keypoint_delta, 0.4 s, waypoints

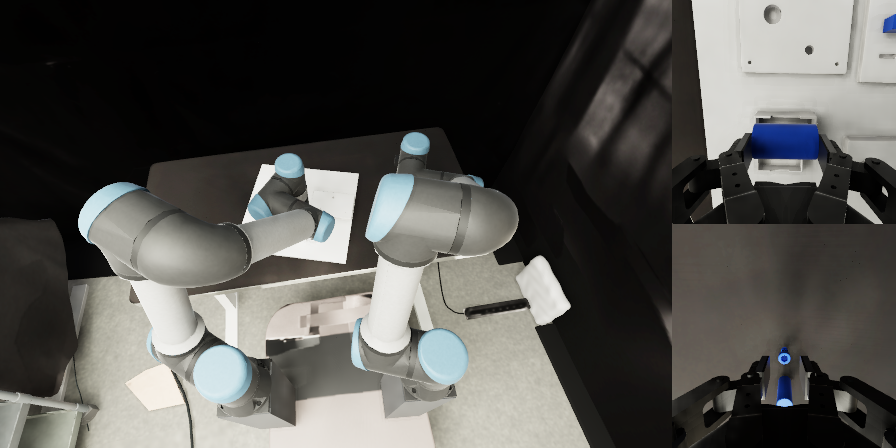R 201 1009 714, 0 100 0, 99 0 -15, 28. L -142 1008 642, 0 100 0, 14 0 99, 55. Camera 1076, -2 85 53, 100 2 0

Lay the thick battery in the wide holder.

R500500499496500501505500499 L500510498494500460506500540
